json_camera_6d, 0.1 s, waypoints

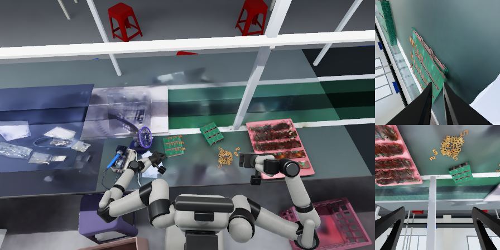R 309 160 980, 2 -2 100, -100 -1 2, 89. L -154 204 1322, 64 -15 76, -47 71 53, 15. Camera 1259, -1 -53 -85
{"right": {"position": [0.309, 0.160, 0.980], "rotation": [-0.008, 1.000, 0.022, -1.000, -0.008, 0.022], "gripper": 0.089}, "left": {"position": [-0.154, 0.204, 1.322], "rotation": [0.616, 0.688, -0.383, -0.466, 0.710, 0.527], "gripper": 0.015}}

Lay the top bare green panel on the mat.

{"right": {"position": [0.309, 0.160, 0.980], "rotation": [-0.008, 1.000, 0.022, -1.000, -0.008, 0.022], "gripper": 0.089}, "left": {"position": [-0.066, 0.160, 1.330], "rotation": [0.489, 0.748, -0.449, -0.637, 0.658, 0.402], "gripper": 0.008}}
